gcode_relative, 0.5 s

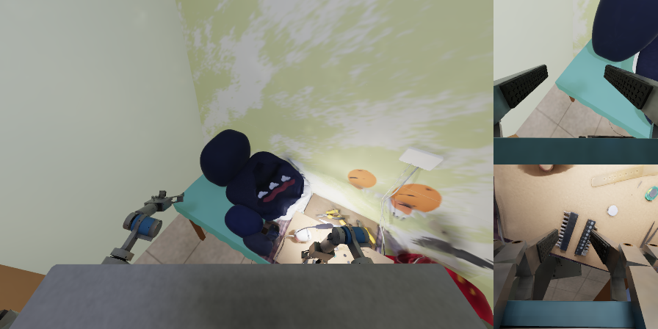R 277 -319 42, -1 2 -100, -22 -98 -2, 58. L 570 403 223, 75 1 -67, 2 -100 0, 93. Base. Camera 51 -1 1011, 69 0 -73, 0 -100 -1

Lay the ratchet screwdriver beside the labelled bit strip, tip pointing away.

T1 G91 G1 X-75.4 Y-180.7 Z14.3 A1.2 B0.7 C2.4 S59.7
